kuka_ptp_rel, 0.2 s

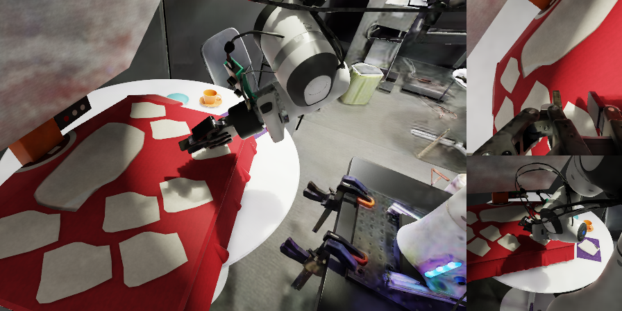R joints -23 11 30 -140 130 146 81, 571 140 179, 68 55 -49, 1 -67 -74, 30. Camera 327 446 526, 29 -67 -69, -87 -48 10

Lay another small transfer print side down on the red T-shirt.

PTP_REL {A1 -3.59, A2 3.40, A3 -5.72, A4 1.62, A5 -7.51, A6 -8.31, A7 -17.40}
GRIP(29.4)
